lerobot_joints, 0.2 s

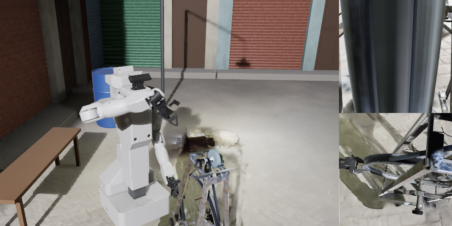R joints -104 -41 82 84 -40 -51 77, 636 -48 1163, 4 56 -83, 100 -7 0, 89. L joints -15 7 -13 -74 4 -28 -2, 490 135 454, 98 -19 -7, -19 -98 1, 40. Torso joints -483. Base. Head 0 41. Camera 2044 -983 1840, -79 51 -34, 54 84 0
{"right_j1.pos": -103.6, "right_j2.pos": -40.7, "right_j3.pos": 81.6, "right_j4.pos": 84.2, "right_j5.pos": -40.0, "right_j6.pos": -50.8, "right_j7.pos": 76.7, "right_grip.pos": 99, "left_j1.pos": -15.4, "left_j2.pos": 6.5, "left_j3.pos": -13.2, "left_j4.pos": -74.2, "left_j5.pos": 4.2, "left_j6.pos": -28.5, "left_j7.pos": -1.5, "left_grip.pos": 45, "t1.pos": -482.7, "forward.pos": 0.0, "left.pos": 0.0, "turn_left.pos": 0.0, "pan.pos": 0.0, "tilt.pos": 40.9}

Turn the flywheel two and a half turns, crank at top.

{"right_j1.pos": -103.6, "right_j2.pos": -40.7, "right_j3.pos": 81.6, "right_j4.pos": 84.2, "right_j5.pos": -40.0, "right_j6.pos": -50.8, "right_j7.pos": 76.7, "right_grip.pos": 100, "left_j1.pos": -18.1, "left_j2.pos": 7.7, "left_j3.pos": -12.7, "left_j4.pos": -83.4, "left_j5.pos": 4.4, "left_j6.pos": -19.4, "left_j7.pos": -1.0, "left_grip.pos": 36, "t1.pos": -482.7, "forward.pos": 0.0, "left.pos": 0.0, "turn_left.pos": 0.0, "pan.pos": 0.0, "tilt.pos": 40.9}
